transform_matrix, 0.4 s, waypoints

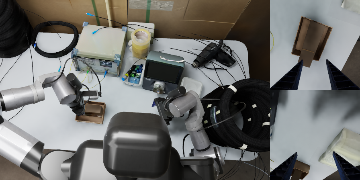R 300 -118 121, 11 28 -95, -91 -37 -21, 80. L 298 259 169, 0 -12 -99, -95 -30 3, 54. Camera 9 -24 1224, 35 2 -93, 6 -100 0
right matrix: 0.408 -0.907 0.106 0.300 -0.886 -0.366 0.283 -0.118 -0.218 -0.209 -0.953 0.121; gripper: 0.080
left matrix: 0.297 -0.955 0.002 0.298 -0.948 -0.295 -0.119 0.259 0.115 0.033 -0.993 0.169; gripper: 0.054

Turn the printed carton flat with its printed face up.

right matrix: 0.403 -0.909 0.104 0.300 -0.888 -0.361 0.284 -0.117 -0.221 -0.207 -0.953 0.121
left matrix: 0.130 -0.991 0.002 0.302 -0.991 -0.130 0.042 0.251 -0.041 -0.007 -0.999 0.156; gripper: 0.061
